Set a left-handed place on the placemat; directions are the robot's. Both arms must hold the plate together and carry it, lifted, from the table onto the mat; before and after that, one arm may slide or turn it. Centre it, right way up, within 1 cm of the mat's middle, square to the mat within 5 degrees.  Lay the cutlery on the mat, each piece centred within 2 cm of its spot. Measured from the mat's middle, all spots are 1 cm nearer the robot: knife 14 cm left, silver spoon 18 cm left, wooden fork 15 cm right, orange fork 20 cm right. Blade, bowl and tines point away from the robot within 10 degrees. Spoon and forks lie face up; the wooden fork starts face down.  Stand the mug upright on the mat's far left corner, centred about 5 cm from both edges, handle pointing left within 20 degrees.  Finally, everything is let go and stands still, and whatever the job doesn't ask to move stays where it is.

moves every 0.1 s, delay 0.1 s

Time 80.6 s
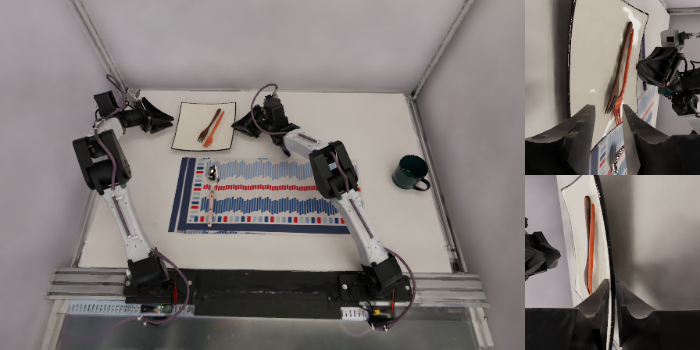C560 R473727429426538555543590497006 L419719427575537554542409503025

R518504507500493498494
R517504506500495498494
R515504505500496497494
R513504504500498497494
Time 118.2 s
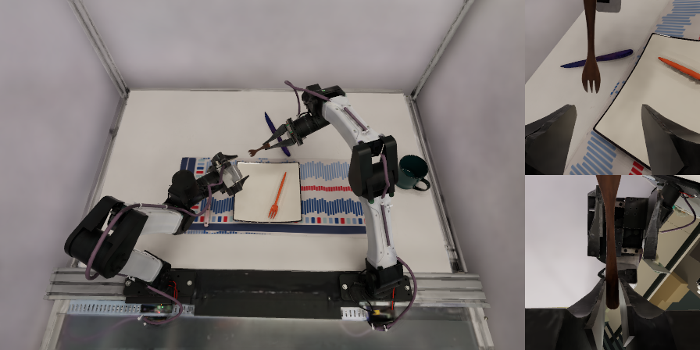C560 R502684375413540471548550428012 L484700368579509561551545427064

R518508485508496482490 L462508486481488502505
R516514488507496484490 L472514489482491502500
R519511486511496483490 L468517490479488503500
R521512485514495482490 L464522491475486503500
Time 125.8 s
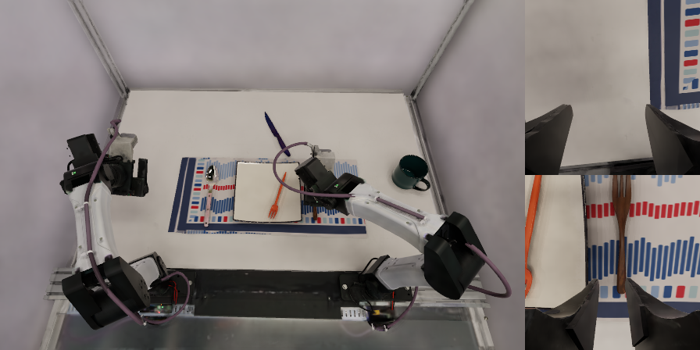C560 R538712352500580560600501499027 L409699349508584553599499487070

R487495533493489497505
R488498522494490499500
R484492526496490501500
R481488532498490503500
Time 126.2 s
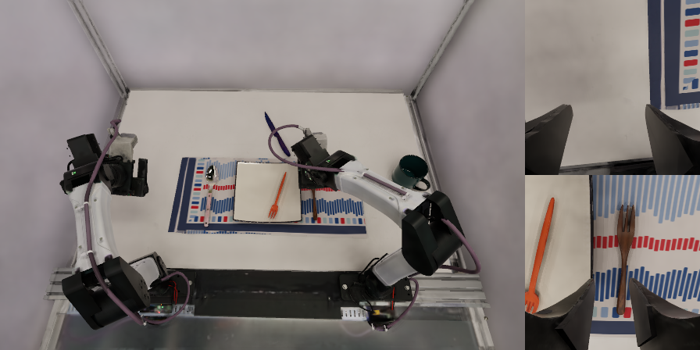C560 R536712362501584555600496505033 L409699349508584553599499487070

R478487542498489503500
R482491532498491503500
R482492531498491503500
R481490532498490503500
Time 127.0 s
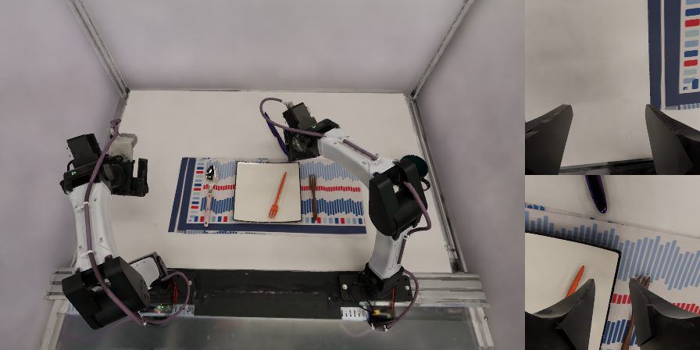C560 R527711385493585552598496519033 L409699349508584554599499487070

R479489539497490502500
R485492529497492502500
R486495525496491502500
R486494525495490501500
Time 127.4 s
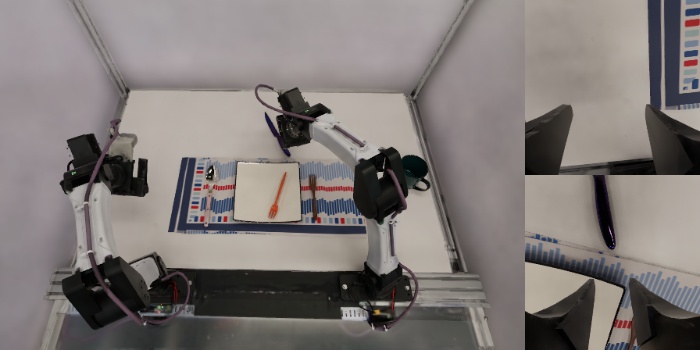C560 R522711397489585551597497526033 L409699349508584554599499487070

R482490535497489502500
R486493526497491502500
R489503519495492501500
R490507515494492501500
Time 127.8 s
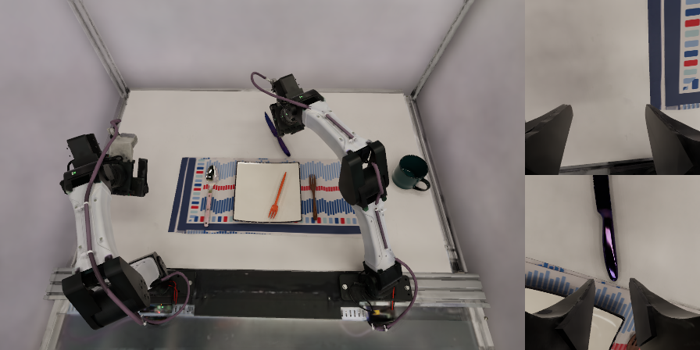C560 R518711408486586550595497532033 L409699349508584554599499487070

R487506520496492502500
R490508516496493502500
R495505506495494501500
R497503499496496502500
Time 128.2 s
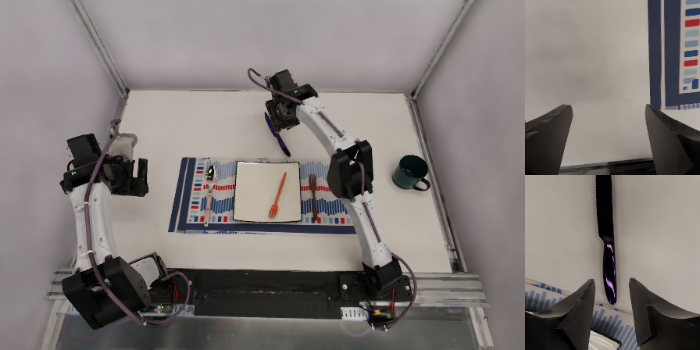C560 R515715416484586548593496537033 L409699349508584554599499487070

R497502495497497502500
R497503494497497503500
R496502496498498503500
R495498500500498504500
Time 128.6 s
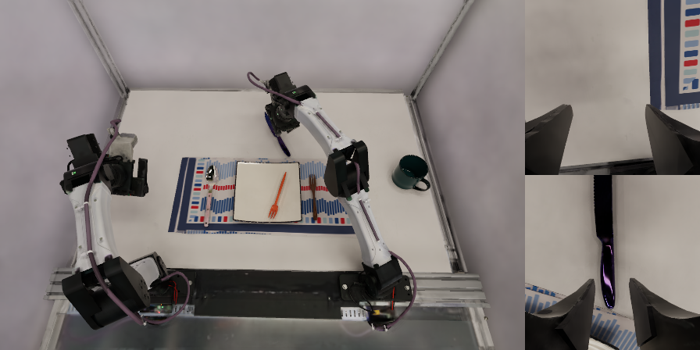C560 R516720416485589544592496539033 L409699349508584554599499487070

R494498502502498505500
R494501501501498505500
R494498501501498505500
R493485504504499506500
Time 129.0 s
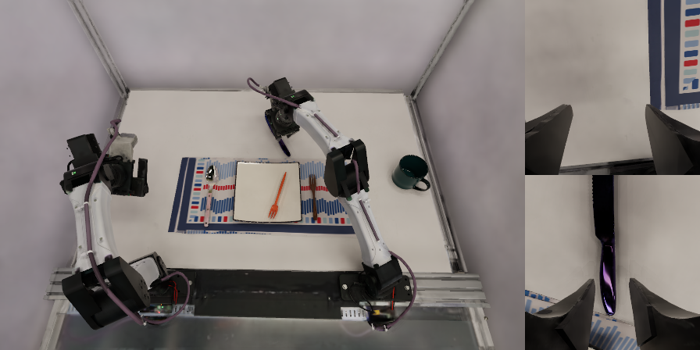C560 R516725414486590541592496539033 L409699349508584554599499487070

R493481506505499506500
R494482504503499505500
R494478503503499505500
R494476504504499506500
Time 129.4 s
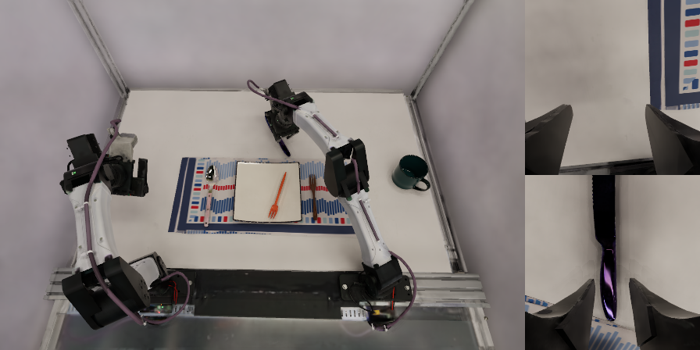C560 R516727415486590541592496539033 L409699349508584554599499487070

R494477504504499506500
R494477504504499505500
R495478503504499504500
R496480503503499503500
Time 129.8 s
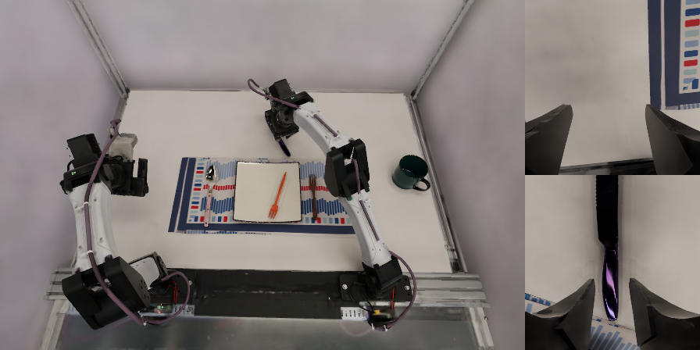C560 R515726415484590541592498540033 L409699349508584554599499487070

R497484503503500503500
R498491502
R501500498
R502506498
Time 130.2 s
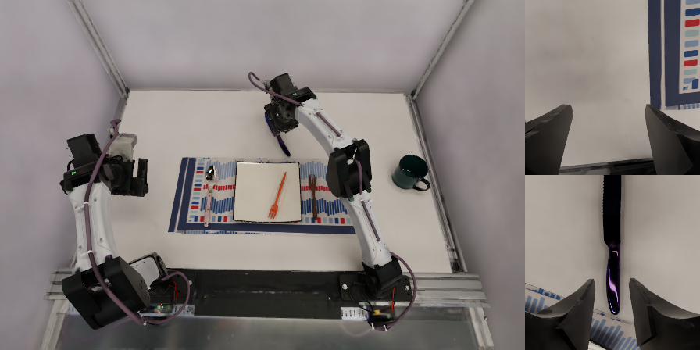C560 R514719416480587545591500541033 L409699349508584554599499487070

R502510498
R502510498
R502510498
R501509498
R501508498
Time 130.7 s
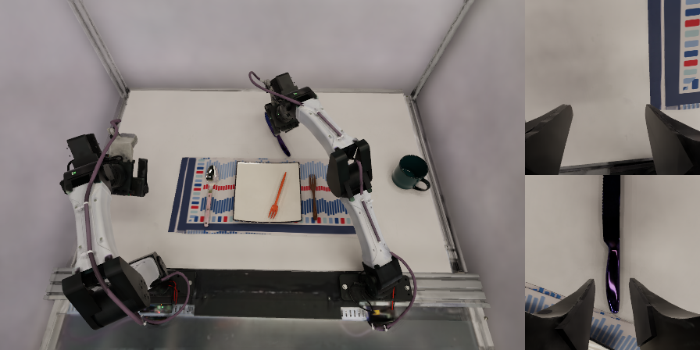C560 R514719416480587545591500540033 L409699349508584554599499487070

R500506499
R500505499
R500504500
R500503500
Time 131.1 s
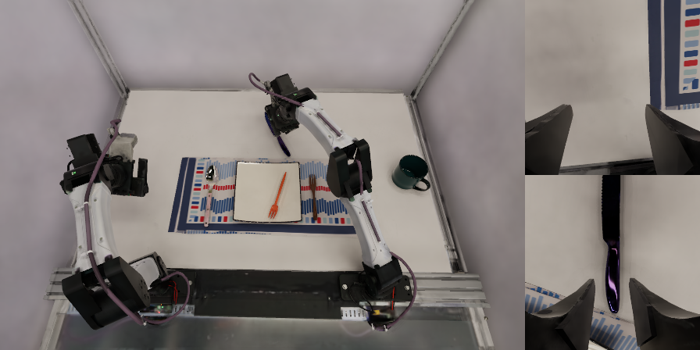C560 R514720416481588544591500540033 L409699349508584554599499487070

R500503500
R500502500
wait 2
R500510500
R501517500
R501517500
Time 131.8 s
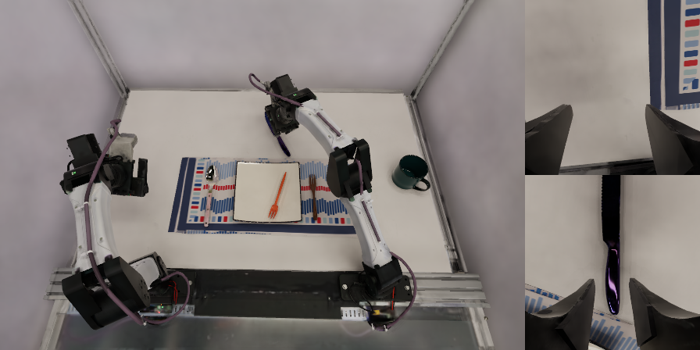C560 R514722416481588544592500540033 L409699349508584554599499487070

R500513502
R498505506
R498507505
R500506503
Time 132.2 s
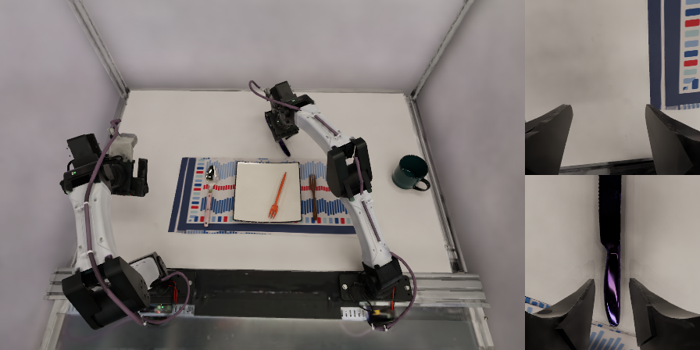C560 R515728415482588543592500540033 L409699349508584554599499487070

R500505503
R499503504
R499503504
R500505503
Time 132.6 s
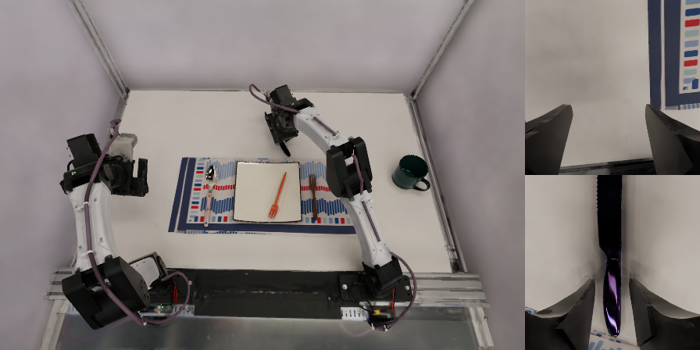C560 R515731415481588543592500540033 L409699349508584554599499487070

R500504502
R500503501
R501503500
R501503500
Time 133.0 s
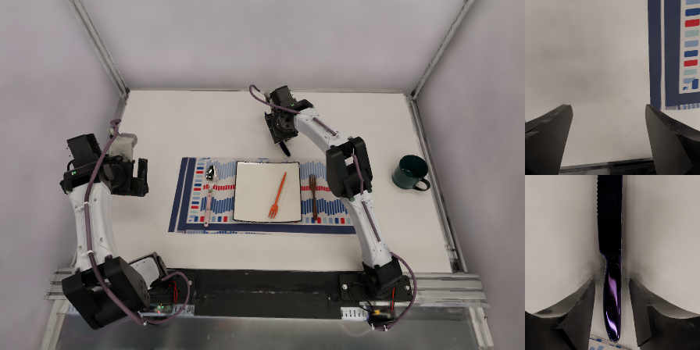C560 R514732416481588544592500540033 L409699349508584554599499487070

R501503499
R501503499
R501503499
R501503499
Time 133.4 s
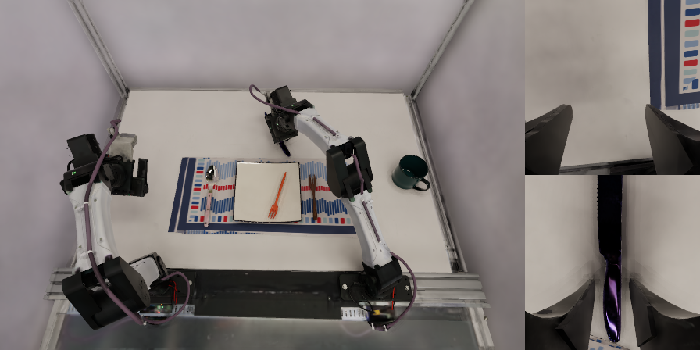C560 R514732416481587545592500540033 L409699349508584554599499487070

R501503499
R501502499
R501502499
R501502499
R501502499
R501502499
R501502499499501499466
R501502499499501499466
R500502498499500499478
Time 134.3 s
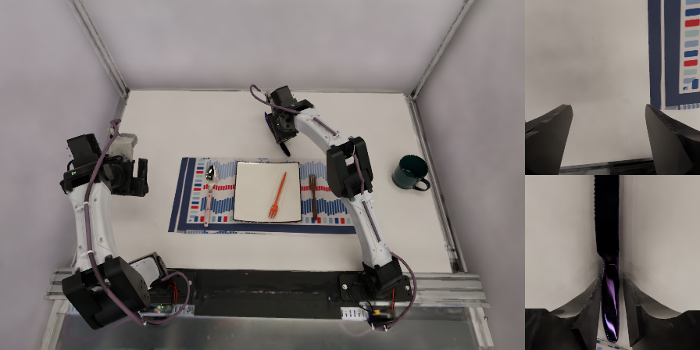C560 R515732416481587545592499540019 L409699349508584554599499487070

R498502497499500499483
R499502497499500499483
R499502498499500499483
R500490498
R500478498
R496458491499501500490
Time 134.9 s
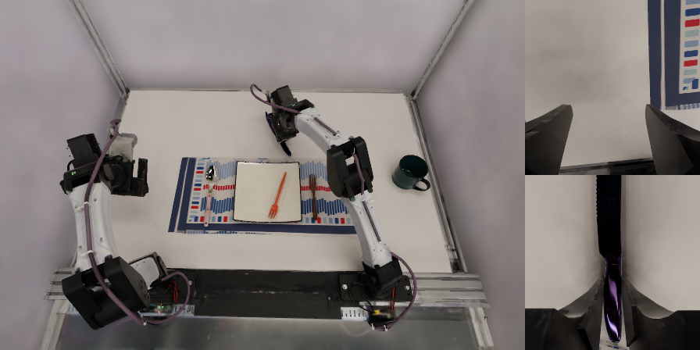C560 R515732416482588544592500539017 L409699349508584554599499487070

R490440488501502501490
R479435475502505501490
R468434463503507501490
R464446455503508500490
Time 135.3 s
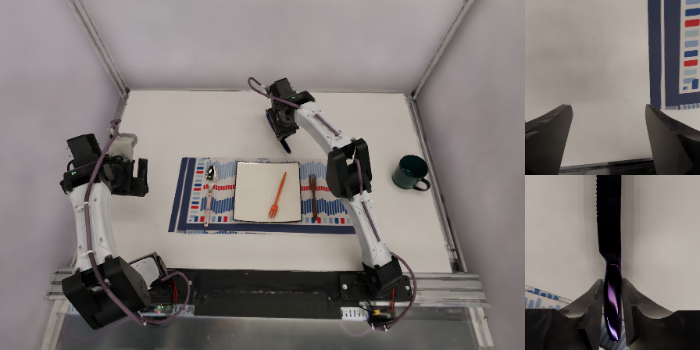C560 R513723412484590541593500536017 L409699349508584554599499487070

R464449455505508501490
R469453461507510502490
R485461476507509502490
R487468479507510501490
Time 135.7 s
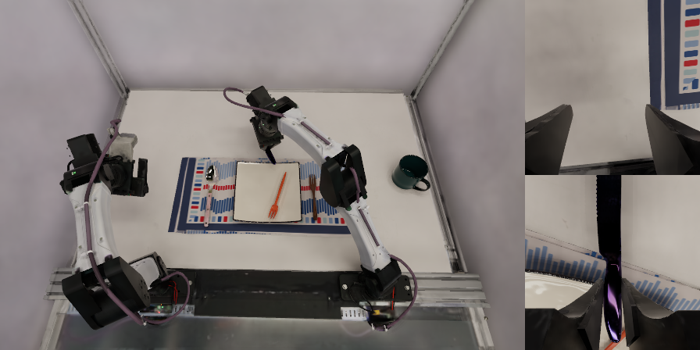C560 R501717397486591540594500533017 L409699349508584554599499487070

R485473477507510501490
R480474471507511501490
R480471476507507502490
R477467475508507503490
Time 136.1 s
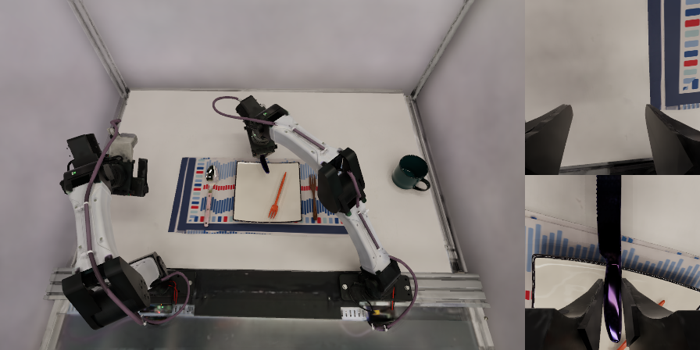C560 R496718389491591540597498526017 L409699349508584554599499487070

R479467475508509503490
R479469471508511502490
R485470477507509501490
R483471474507508501490
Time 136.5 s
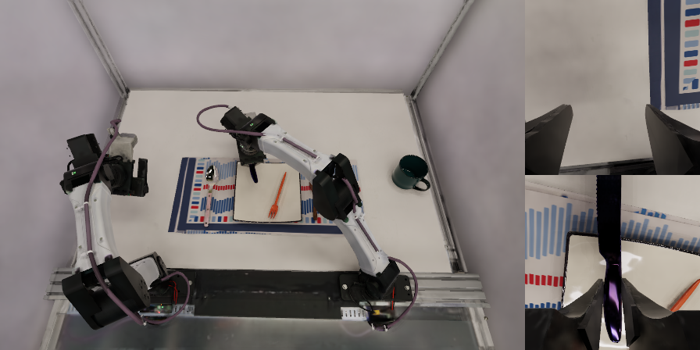C560 R489717380493591542598498520017 L409699349508584554599499487070

R483471473507509502490
R480470472508511502490
R483470479508508502490
R480470477508508503490
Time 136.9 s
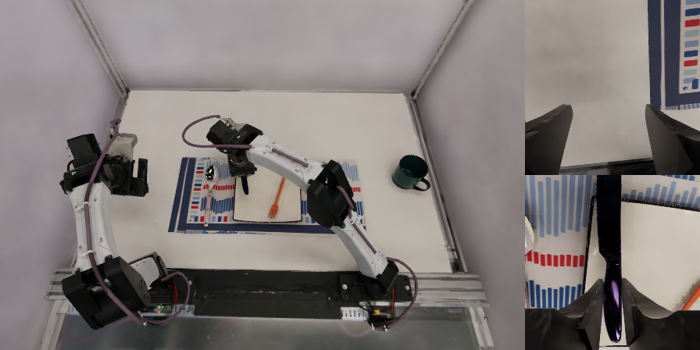C560 R483717370497591542599497514017 L409699349508584554599499487070

R479474477507509502490
R478478473506511501490
R483483479506508500490
R485497476504508498490
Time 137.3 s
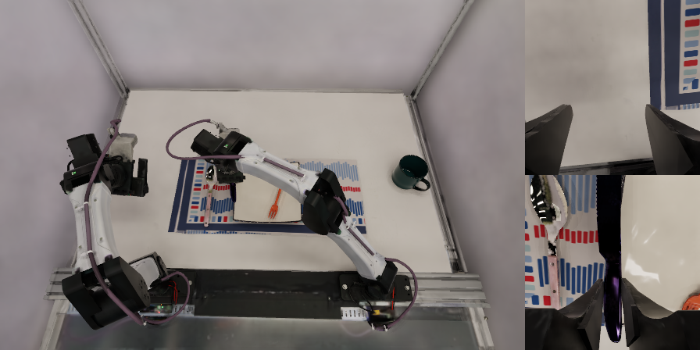C560 R475712362496589545600500508017 L409699349508584554599499487070

R488506475504509497490
R485508476505510498490
R487514482505507498490
R491516489505505499490
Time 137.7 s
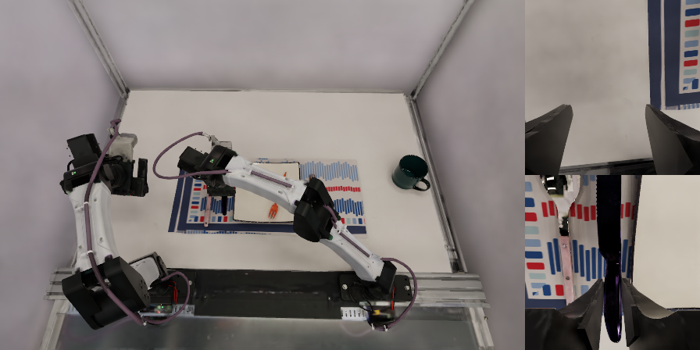C560 R470716353501589545600498502017 L409699349508584554599499487070

R497515499505504500490
R500515506506504500490
R498510509507502501490
R495502511508502503490
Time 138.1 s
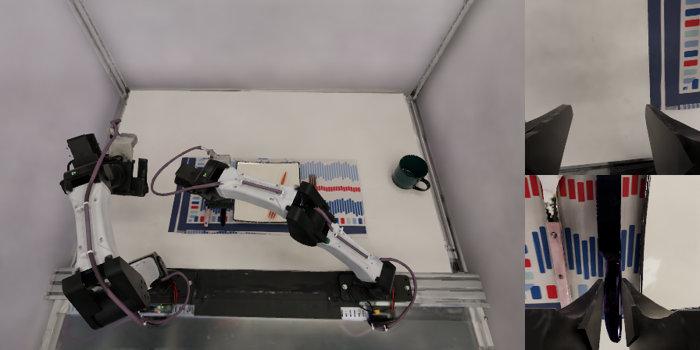C560 R469725348505590543600495500017 L409699349508584554599499487070

R495497511508501503490
R496495510507501503490
R497493510507501503490
R498494510507501502490
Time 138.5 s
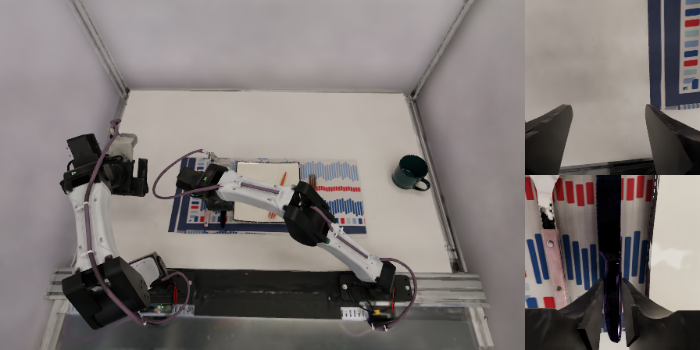C560 R469729349505590544600495499017 L409699349508584554599499487070

R498494509507501502490
R498494508506501502490
R498493508506500502490
R498492507505500502490
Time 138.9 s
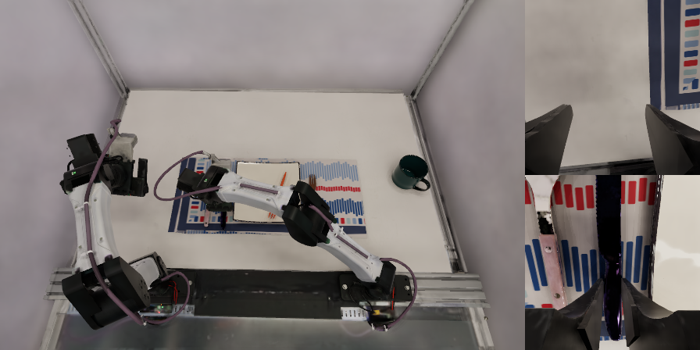C560 R469731349504589545600496499017 L409699349508584554599499487070

R498491507505500502490
R498491507505500501490
R498491507505500501490
R498491507505500501490
R498492507505500501490
R498492507505500501490
R498492507505500501490
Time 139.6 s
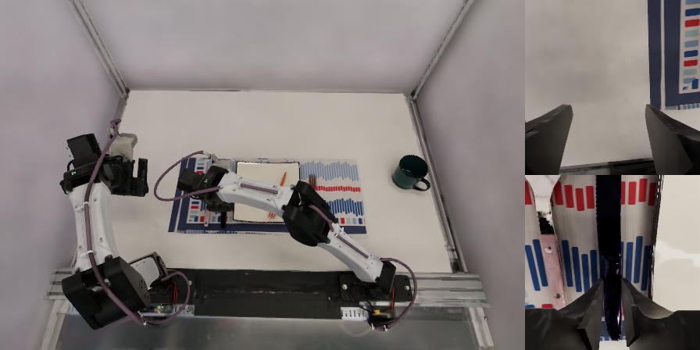C560 R468731350504589546600496498017 L409699349508584554599499487070

R499492504503500501490
R500493501
R501494499
R501494499
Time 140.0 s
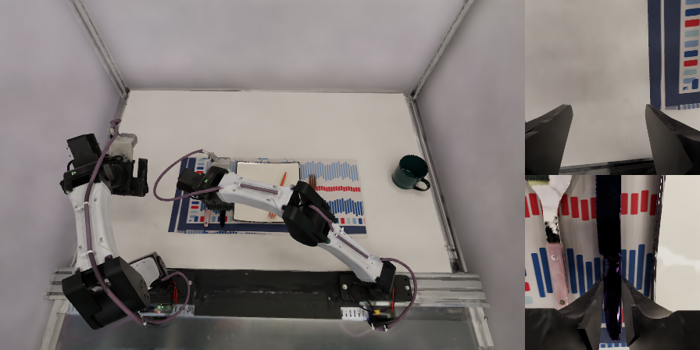C560 R468731352504587549600497498017 L409699349508584554599499487070

R501494499
R501495499
R500495498
R501496498
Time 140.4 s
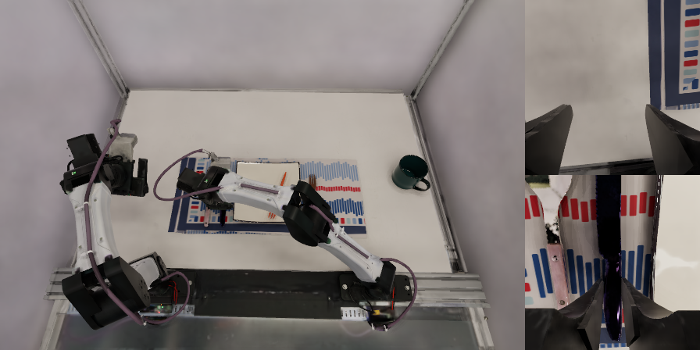C560 R468730352504587549600497498017 L409699349508584554599499487070

R501499498
R501501498
R501502498
R501503498
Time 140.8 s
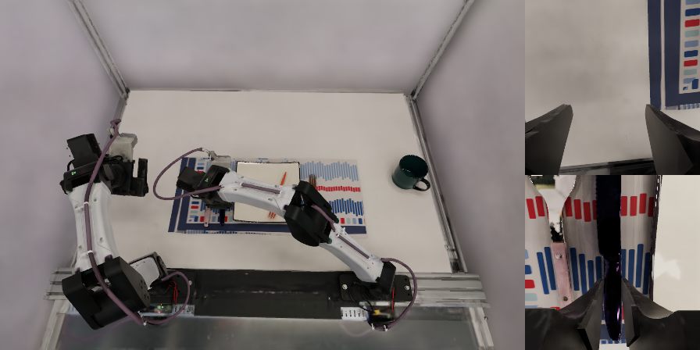C560 R468729352503587550600498498017 L409699349508584554599499487070

R501503498
R501503498
R501503498
R501502498
R500502498
R500502498
R499502499
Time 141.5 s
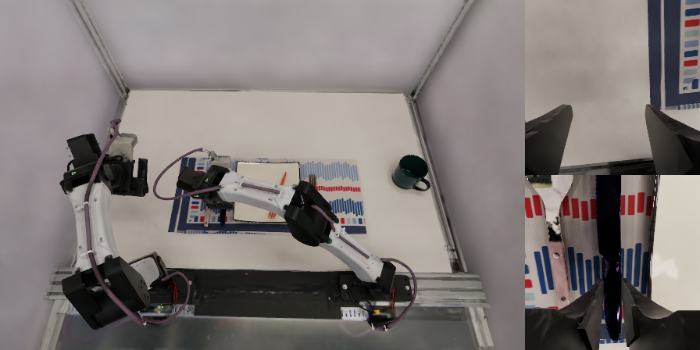C560 R468729352503587549600497498017 L409699349508584554599499487070

R499502499
R499502499
R499505499
R499508500
R499509500
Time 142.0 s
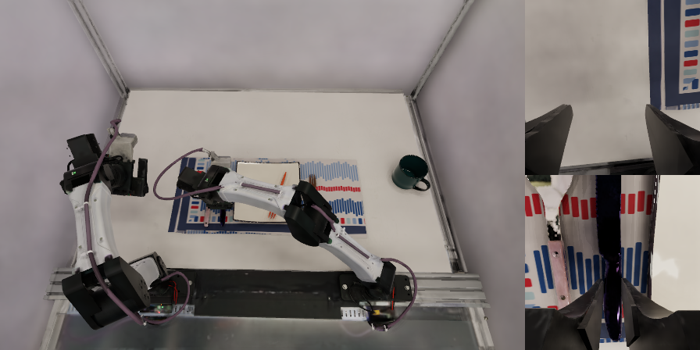C560 R468729351503587549600497498017 L409699349508584554599499487070

R499509500
R498507501500500501515
R497506501501500501515
R496504502501500502514
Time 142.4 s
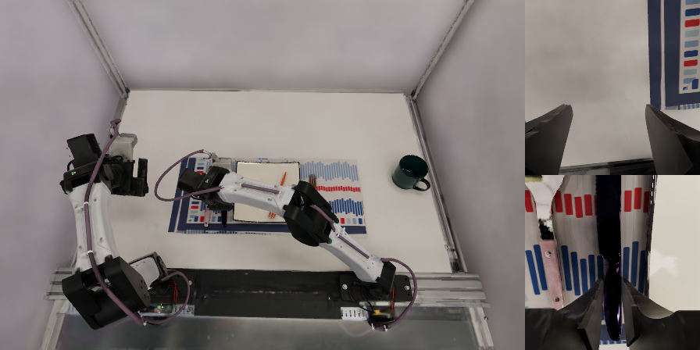C560 R469730351504587548600496498023 L409699349508584554599499487070

R496504502
R496503502
R496502502
R496501502
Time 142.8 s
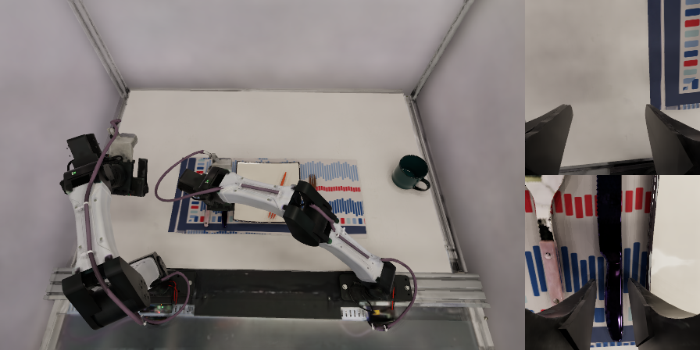C560 R469731351504587548600496498031 L409699349508584554599499487070

R497490501
R500479500
R501466499
R501453499
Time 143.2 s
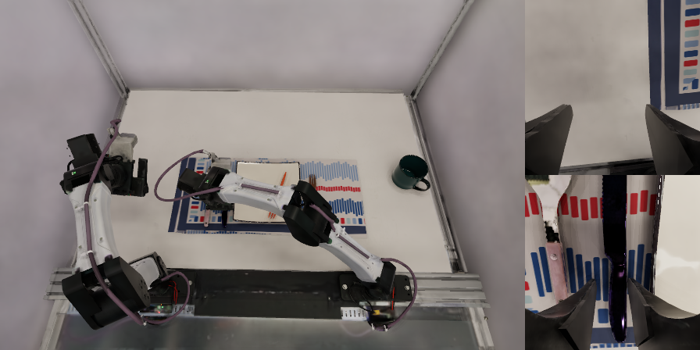C560 R468730352503587549600498498031 L409699349508584554599499487070

R508445499498499499500
R520446496495498496500
R539466495489494492493
R551481495484491491493
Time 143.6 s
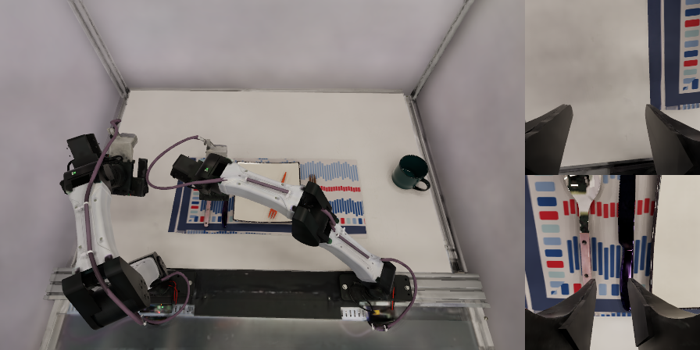C560 R466714352497587550600503500030 L409699349508584554599499487070

R552493497484491491494
R552493499483490494500
R547493498483488496500
R539495495484488497500
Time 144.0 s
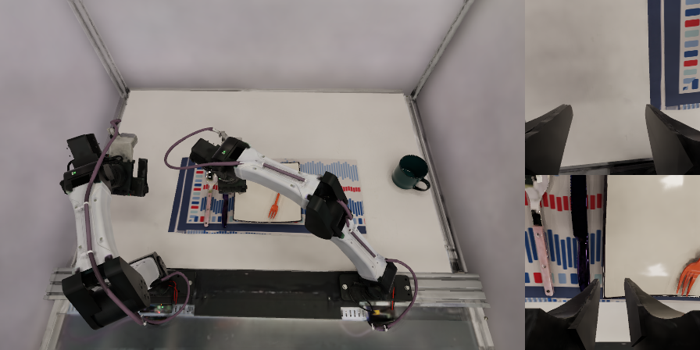C560 R481711354502593537600496506024 L409699349508584554599499487070

R537495495484487499500
R540496496483487499500
R538497495484488498500
R540495497484488499500
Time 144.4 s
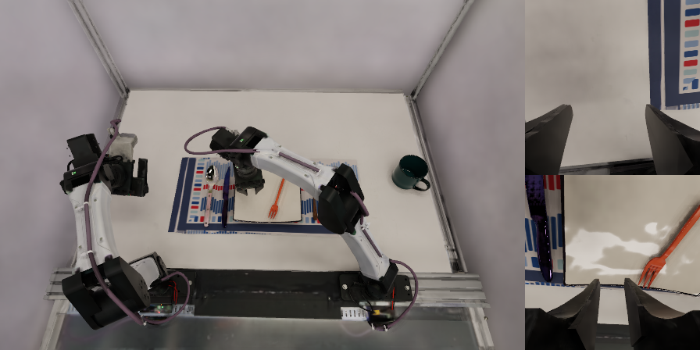C560 R492711354501597523598495517024 L409699349508584554599499487070

R543494494483486498500
R541495491483488497500
R538494490484488497500
R536494490485489498500
